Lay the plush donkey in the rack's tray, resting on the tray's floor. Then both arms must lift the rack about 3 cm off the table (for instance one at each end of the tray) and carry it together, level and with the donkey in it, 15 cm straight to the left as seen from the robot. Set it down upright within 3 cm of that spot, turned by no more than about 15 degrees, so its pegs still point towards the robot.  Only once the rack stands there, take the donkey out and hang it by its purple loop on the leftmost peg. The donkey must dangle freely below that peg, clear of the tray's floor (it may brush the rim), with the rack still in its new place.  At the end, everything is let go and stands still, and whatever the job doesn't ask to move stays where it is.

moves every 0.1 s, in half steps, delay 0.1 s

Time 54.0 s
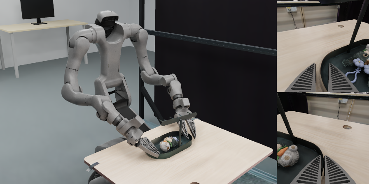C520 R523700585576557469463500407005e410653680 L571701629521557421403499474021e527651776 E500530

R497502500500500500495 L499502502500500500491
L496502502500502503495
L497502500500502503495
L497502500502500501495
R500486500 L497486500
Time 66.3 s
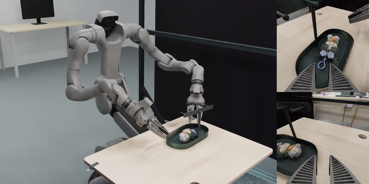C520 R534686610576557470463500407034e413656691 L579694660484569429402499521036e555627795 E500530

R494502500 L505510491
R496502499 L503510490501504498500
R496502499 L503508490
R496502499 L508504491
L505506491500502497500
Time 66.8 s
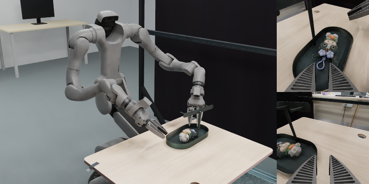C520 R533686610576557470463500407034e412656691 L579696659482570431403498524036e557626791 E500530

L504508493
L505506491501504498500
L505502494
L511494496
L510496498
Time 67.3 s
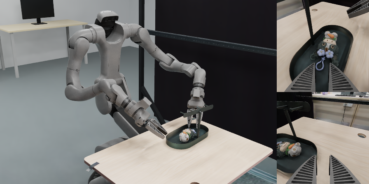C520 R533686610576557470463500407034e412656691 L578699658480571433404498527036e557626789 E500530

L508496499
L508496499
L507496498
L506498500
L504498501
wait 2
